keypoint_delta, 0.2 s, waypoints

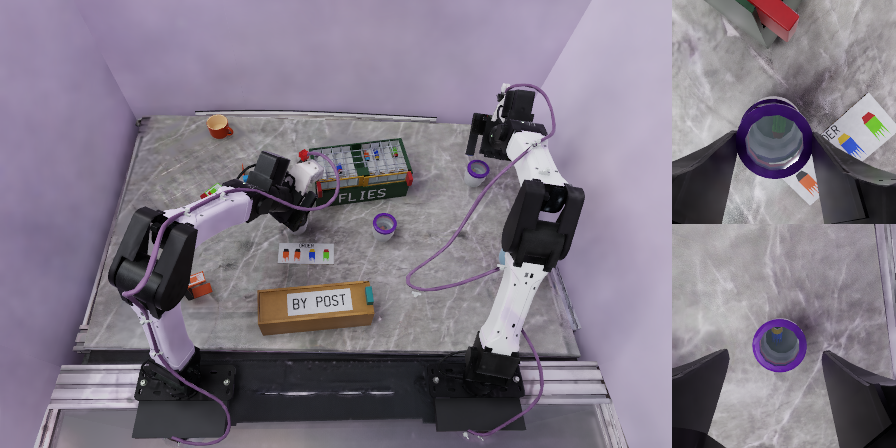R 412 844 718, 10 76 65, 99 1 -16, 80. L -79 888 551, 45 76 46, 72 -1 -70, 60. Camera 965, 2 86 51, 100 -2 0

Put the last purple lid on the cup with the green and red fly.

R500500500496500501504500499 L499502502472497533531496475
